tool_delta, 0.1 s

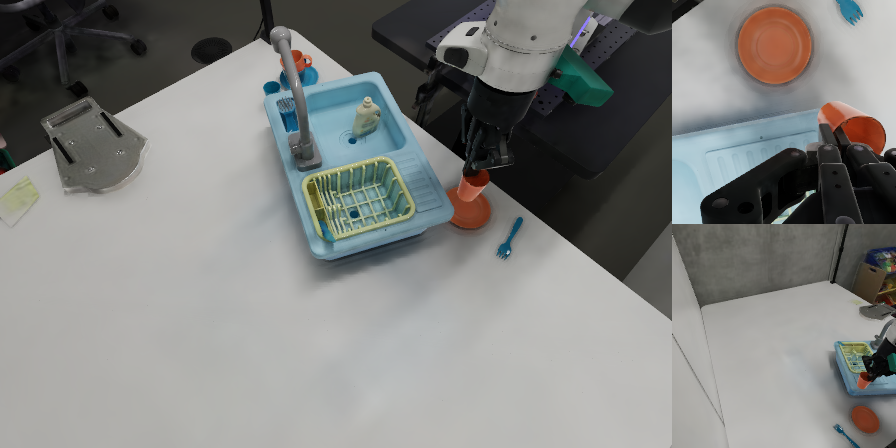R 219 469 343, 5 99 -12, 15 -12 -98, 5. Camera 657, 1 89 46, 100 -1 0

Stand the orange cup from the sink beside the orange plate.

R526528523500491545495
